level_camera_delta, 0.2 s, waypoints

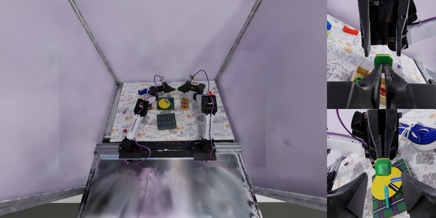R 134 782 680, -96 -14 23, 12 55 83, 50. L 80 791 680, 95 -30 6, -11 -54 -83, 3. Camera 958, -2 86 50, 100 2 0

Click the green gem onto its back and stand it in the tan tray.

R487503499501502503499 L500500500500500500497
